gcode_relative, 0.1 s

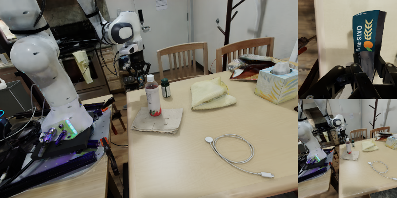R 332 224 119, -2 -2 -100, 100 0 -2, 31. Camera 298 -599 480, 6 85 -52, 97 -17 -17

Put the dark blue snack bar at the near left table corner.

G91 G1 X-7.0 Y4.7 Z-15.3 A0.0 B0.0 C0.2 S0.1
